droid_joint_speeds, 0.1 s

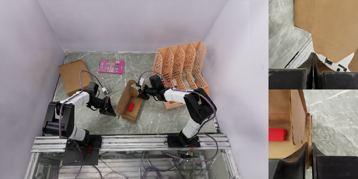R joints 31 99 47 9 -30 -24, 308 -35 46, 29 75 -59, 93 -36 0, 8. L joints -10 83 39 -40 56 -8, 156 127 88, -10 -84 -54, -5 -54 84, 0. Camera -183 45 949, 51 -5 -86, -2 -100 4

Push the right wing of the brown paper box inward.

[0.00, 0.00, 0.00, 0.00, 0.00, 0.00, 1.00, -0.12, -0.47, -0.99, 1.80, 0.25, -1.45, 1.00]
